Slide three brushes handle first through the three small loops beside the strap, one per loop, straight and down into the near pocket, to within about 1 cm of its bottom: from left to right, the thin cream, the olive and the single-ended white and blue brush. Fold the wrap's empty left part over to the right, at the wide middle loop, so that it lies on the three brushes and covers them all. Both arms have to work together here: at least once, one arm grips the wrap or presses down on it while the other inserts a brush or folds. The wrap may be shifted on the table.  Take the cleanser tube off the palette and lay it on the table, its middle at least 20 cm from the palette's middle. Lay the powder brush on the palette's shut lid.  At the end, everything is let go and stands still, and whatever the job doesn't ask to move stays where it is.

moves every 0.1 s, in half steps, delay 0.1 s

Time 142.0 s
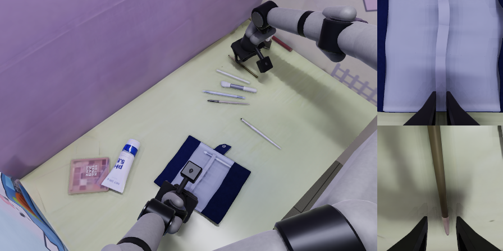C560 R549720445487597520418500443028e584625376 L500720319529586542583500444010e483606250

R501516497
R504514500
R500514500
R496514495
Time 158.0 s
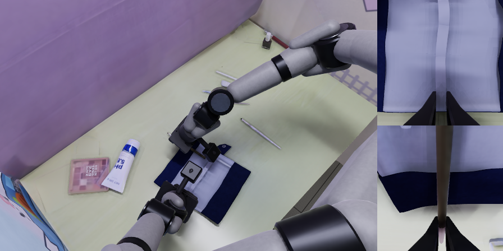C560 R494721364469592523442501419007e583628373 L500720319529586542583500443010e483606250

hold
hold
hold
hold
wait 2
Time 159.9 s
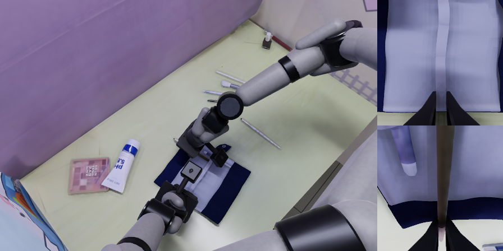C560 R499722359468592521443499418007e586628374 L500720319529586542583500443010e483606250

R498496505
R498496505
R498496505
R497496503
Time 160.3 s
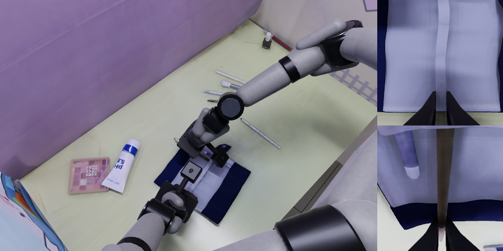C560 R499722359468592521443499418007e587628374 L500720319529586542583500443010e483606250

R497496503
R496498502
R505498496
R512498493
R526498484
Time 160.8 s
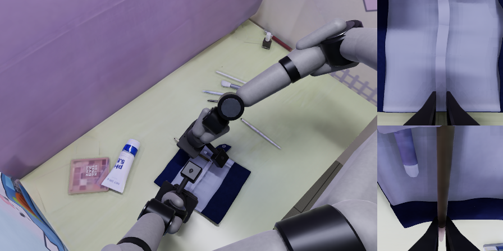C560 R499721359468592522443500418007e587628374 L500720319529586542583500443010e483606250

R540504476
R543504474
R537504479
R530504484
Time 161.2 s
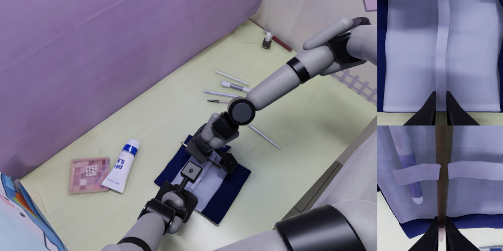C560 R505721355468592522443500418007e591627375 L500720319529586542583500443010e483606250

R527506486
R525506487
R523506488
R518506490
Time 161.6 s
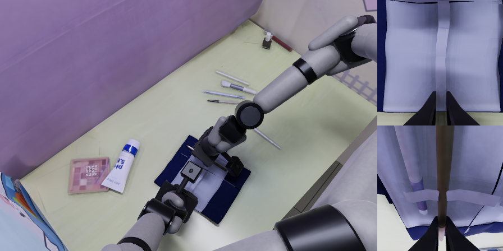C560 R509721352467592522443500418007e594626375 L500720319529586542582500443010e483606250

R516506491
R516506491
R516508491
R519510489
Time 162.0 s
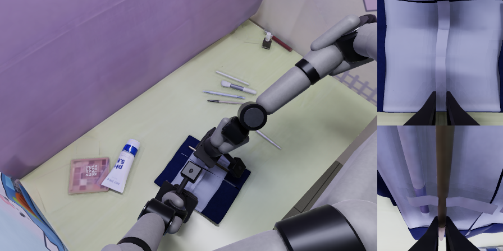C560 R510720352467592523443500418007e595626375 L500720319529586542582500443010e483606250

R517508488
R510504493
R507506497
R507506497
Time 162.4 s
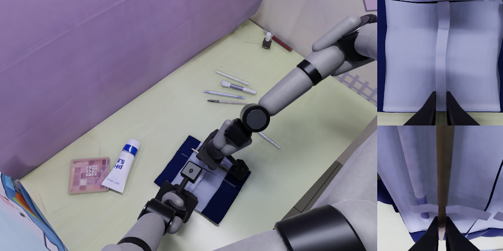C560 R512721350468592523443500418007e595626375 L500720319529586542582500443010e483606250

R505506498
R505506498
R505506498
R505504498
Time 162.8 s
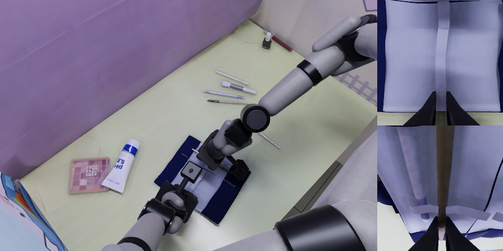C560 R512721350468592522443500418007e595626375 L500720319529586542582500443010e483606250

hold
hold
hold
hold
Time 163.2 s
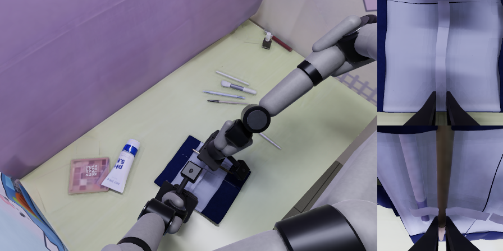C560 R513721350468592522443500418007e595626375 L500720319529586542582500443010e483606250

R500500500501500502514
R500500500501500502512
R500500500498500501510
hold
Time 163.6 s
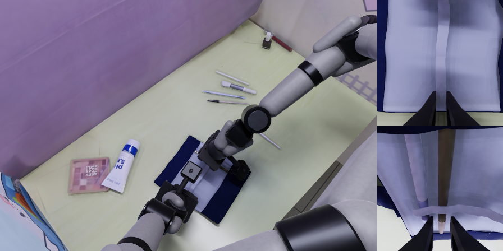C560 R513722350468592523443500418017e596626375 L500720319529586542582500443010e483606250

hold
hold
R493490503495500493500
R488482507492500486500
R476480515487498480500
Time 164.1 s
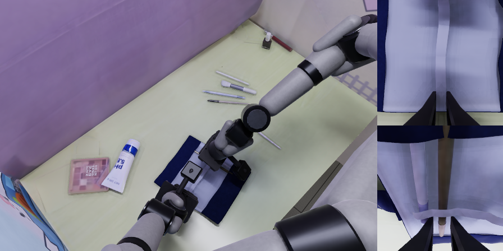C560 R514721350472594520442500418017e595626375 L500720319529586542582500443010e483606250

R469484520484498479500
R474490516492500486500
R480496509493498488500
R485500505489498485500
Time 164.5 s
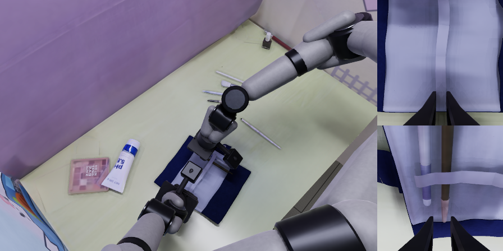C560 R510719353484598511442499418017e589624375 L500720319529586542582500443010e483606250

R482500510490500487500
R485502506498500495500
R493508499
R496510502
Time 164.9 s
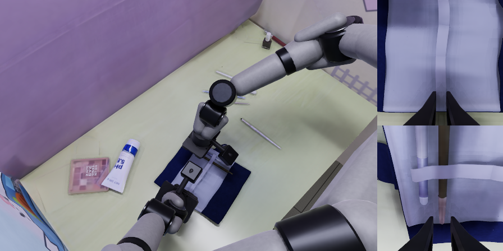C560 R508720354491599505442499418017e585625374 L500720319529586542582500443010e483606250

R499510503
R499508503
R497508499
R497506499500498500483
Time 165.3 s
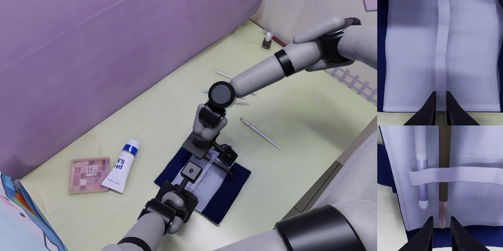C560 R508722354491599506442500418017e584626374 L500720319529586542582500443010e483606250

R497502499500498500483
R497500499500498500494
R497500499500498500495
R497500499500498500495
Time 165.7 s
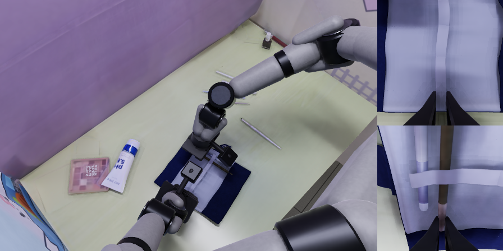C560 R508723354491599506443500418006e584626374 L500720319529586542582500443010e483606250

R498500501500500500495
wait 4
R505498498501500502495
R510496493502500504495
R508496494
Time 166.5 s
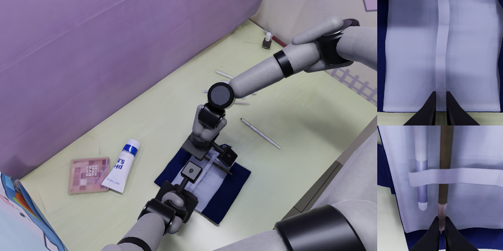C560 R508722354491599507443500418006e584626374 L500720319529586542582500443010e483606250

R510500498
R513502494
R514500492
R515500494
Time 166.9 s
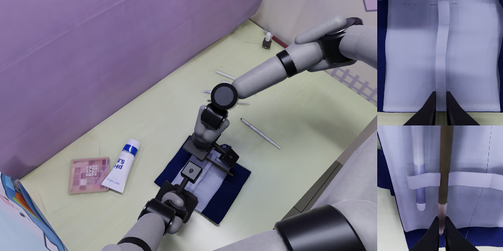C560 R509721353489599507443499418006e585626374 L500720319529586542582500443010e483606250

R515500494
R512500493
R507500497
R505500498
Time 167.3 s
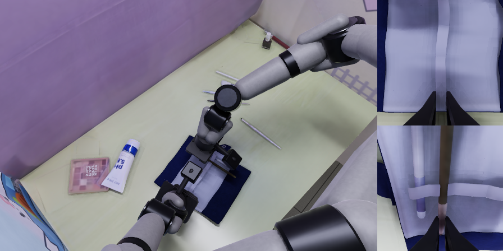C560 R510721351489599506443499418006e587626374 L500720319529586542582500443010e483606250

R505500498
R504500498
R504502498
R504502498
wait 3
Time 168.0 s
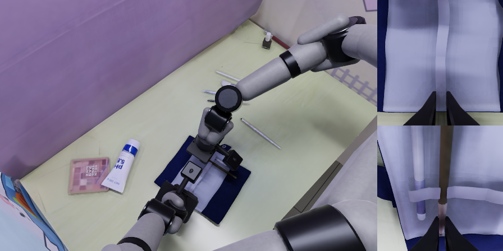C560 R511722351489599506443499418006e587626374 L500720319529586542582500443010e483606250

R507500497
R510500493
R512500493
R507500497
R507500497
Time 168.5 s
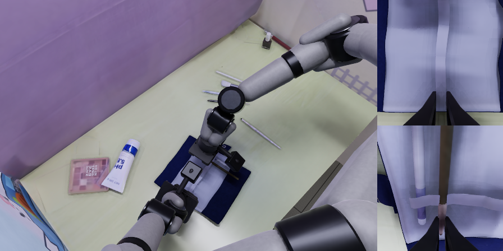C560 R512722350489599506443499418006e588625375 L500720319529586542582500443010e483606250

R509502496
R511502495
R511502495
R505500498
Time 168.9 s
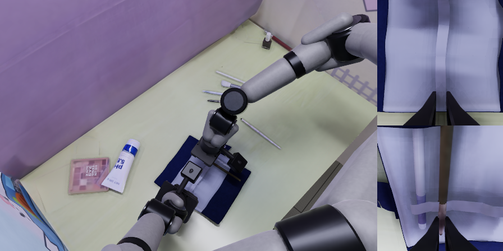C560 R514722349489599506443499418006e589625375 L500720319529586542582500443010e483606250

hold
hold
hold
hold
R501502502503500501514
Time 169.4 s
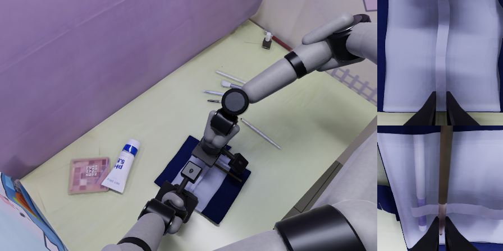C560 R514722349489599506443499418006e589625375 L500720319529586542582500443010e483606250

R501502502501500502509
R503502501500500500507
hold
hold
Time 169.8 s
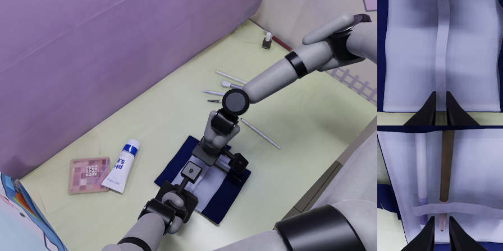C560 R514722349488599507443499418014e590625375 L500720319529586542582500443010e483606250

hold
R505462507500500500522
R512424517500502500522
R528428538503506501514
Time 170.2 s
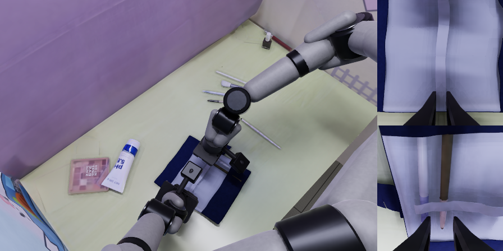C560 R515718349489599506443498418028e592623375 L500720319529586542582500443010e483606250

R548462553505508502500
R558482553503510501500
R558490553501508502500
R556494548502508504500
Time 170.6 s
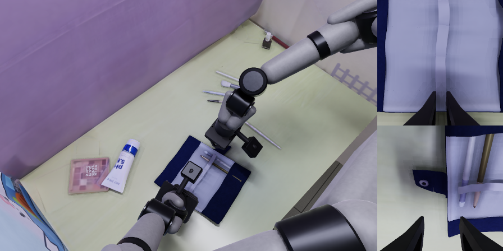C560 R524710358489599509439500421035e601613377 L500720319529586542582500443010e483606250

R559498550503508503500
R542500532501506502500
R537500534501508502500
R541500539500508504500
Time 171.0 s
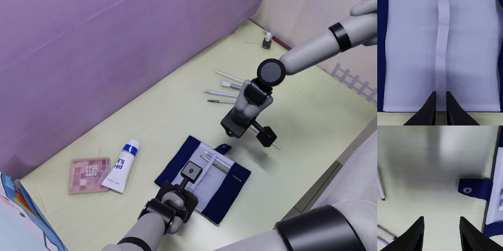C560 R535710366489599511435501424035e611608376 L500720319529586542582500443010e483606250

R552504545502508504500
R539504533503506501500
R525510522
R517516519
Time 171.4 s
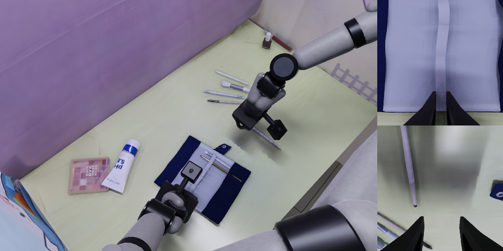C560 R543711373488599512432501427035e616605375 L500720319529586542582500443010e483606250

R521520519
R524522516498502501500
R519516509
R515514509
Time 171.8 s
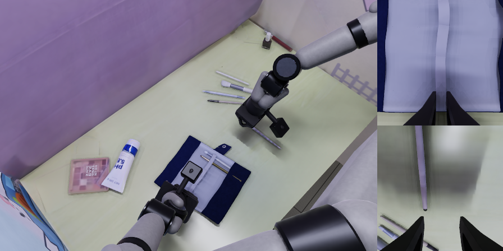C560 R546713376487598512432500427035e618606374 L500720319529586542582500443010e483606250

R512512508
R511510504
R510508502
R511510504500502500500
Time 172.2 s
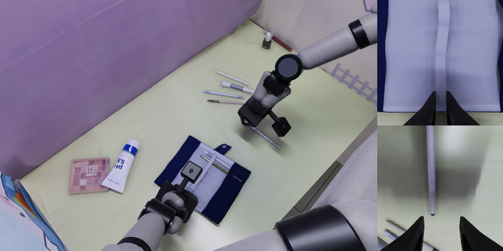C560 R548715378487598512431500427035e618606374 L500720319529586542582500443010e483606250

R511510506
R508508503
R503504503
hold
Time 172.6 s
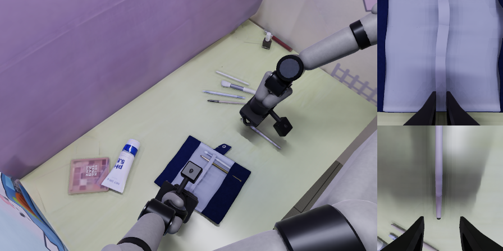C560 R549716379487598513431501428035e619606374 L500720319529586542582500443010e483606250

hold
hold
hold
R502514504498502501491
R501522506498502501491
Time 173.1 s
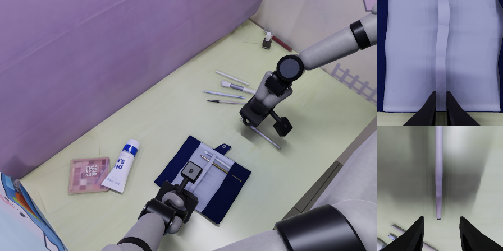C560 R550717379487598513431500428034e619606374 L500720319529586542582500443010e483606250

R499522507500500500494
R491514500
R489512500
R492512501
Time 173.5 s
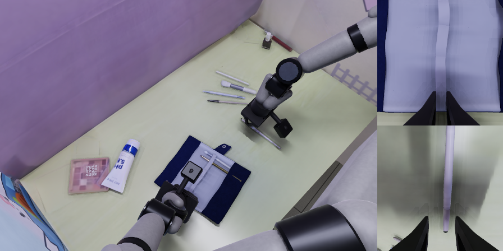C560 R551721380488599512430501428026e618609375 L500720319529586542582500443010e483606250

R492512501
R491508500
R490506502
R490508502
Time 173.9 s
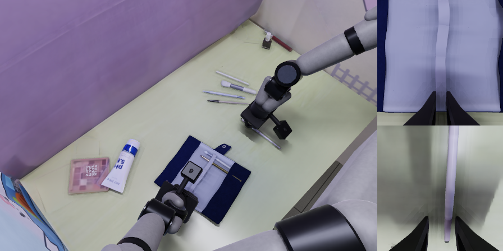C560 R551723380489599512430501428026e617610375 L500720319529586542582500443010e483606250

R490504502
R490504502
R490504502
R490504502
R490504502
R490504502
R490504502
R490504502
R490504502
R490502502
R490500502
R490500502501500502474
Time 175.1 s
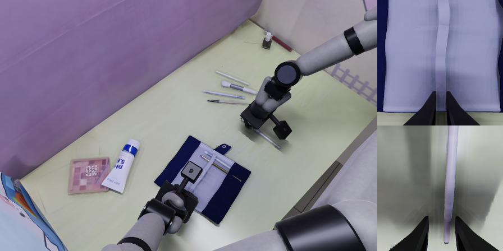C560 R551724380488599512430500428026e617610375 L500720319529586542582500443010e483606250

R490500502501500502474
R493500503500500500486
R496500500500500500495
R497500499498500501495
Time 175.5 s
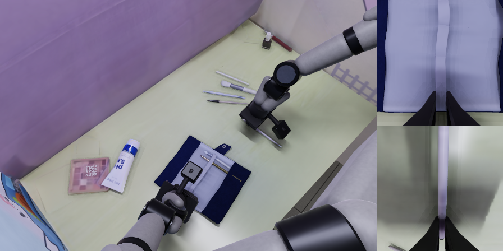C560 R550724380488598512430500428005e616611375 L500720319529586542582500443010e483606250

R499500498498500501495
hold
hold
hold
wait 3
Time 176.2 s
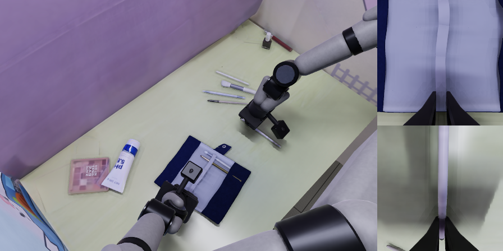C560 R550724380487598512430500428005e616610375 L500720319529586542582500443010e483606250

R500480500
R498460501
R472432497502498499495
R446416497505494502495
R425436494508492503495
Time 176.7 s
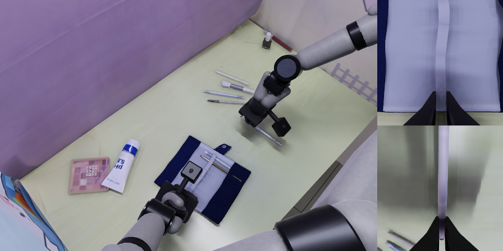C560 R548716379487599510430498428006e617608375 L500720319529586542582500443010e483606250

R420464492506492504495
R429486483503492501495
R433492488504494500495
R429492488505494502495
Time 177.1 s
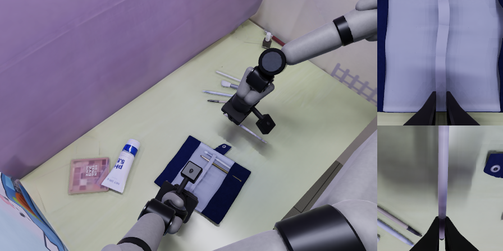C560 R533710376484598512434498425006e610608376 L500720319529586542582500443010e483606250

R424492481503494503495
R453494488
R454494490504496498495
R446496491504494498495
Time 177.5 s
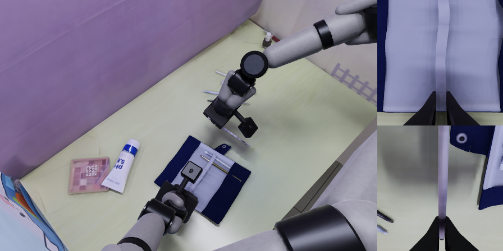C560 R521709373481597512436498423006e602611377 L500720319529586542582500443010e483606250

R422492486505494502495
R449492483503494501495
R454494485502494499495
R446496491504496498495
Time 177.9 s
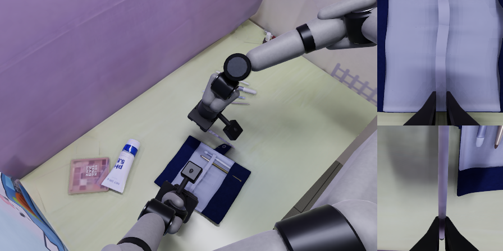C560 R510708371480597513439498421006e593615377 L500720319529586542582500443010e483606250

R423490490505496502495
R419490475503492503495
R424496477503492501495
R427500484504494500495
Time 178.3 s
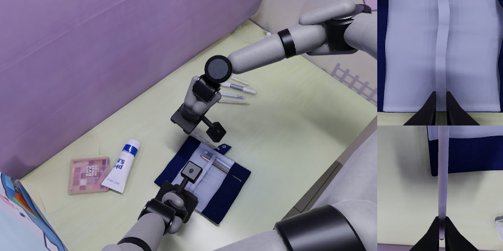C560 R496707368478597513441498419006e584619375 L500720319529586542582500443010e483606250

R443520484
R461536482
R485534485
R492528491
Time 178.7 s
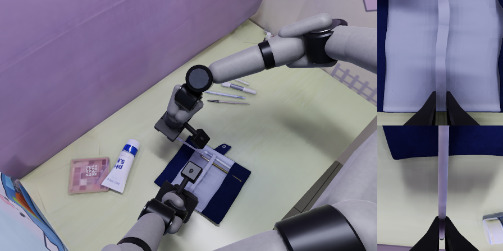C560 R486712365478597514443499418006e574624371 L500720319529586542582500443010e483606250

R492522497
R493524494
R493520490
R493514494
